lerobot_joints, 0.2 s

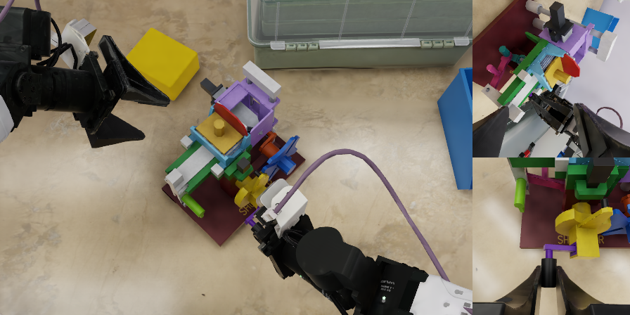R joints 61 69 22 20 15 8, 185 -28 93, 61 64 -46, 71 -70 -2, 17. L joints -6 92 73 -42 44 -45, 332 139 198, 27 -72 -65, 33 -56 76, 76. Camera 1 1 849, 38 1 -93, 0 -100 -1
{"right_j1.pos": 61.1, "right_j2.pos": 69.4, "right_j3.pos": 21.7, "right_j4.pos": 20.5, "right_j5.pos": 15.0, "right_j6.pos": 7.9, "right_grip.pos": 18, "left_j1.pos": -5.5, "left_j2.pos": 92.4, "left_j3.pos": 73.4, "left_j4.pos": -41.6, "left_j5.pos": 43.5, "left_j6.pos": -44.8, "left_grip.pos": 84}

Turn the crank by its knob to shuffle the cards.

{"right_j1.pos": 60.5, "right_j2.pos": 67.0, "right_j3.pos": 23.1, "right_j4.pos": 17.2, "right_j5.pos": 15.2, "right_j6.pos": 7.4, "right_grip.pos": 0, "left_j1.pos": -5.5, "left_j2.pos": 92.4, "left_j3.pos": 73.4, "left_j4.pos": -41.6, "left_j5.pos": 43.5, "left_j6.pos": -44.8, "left_grip.pos": 84}
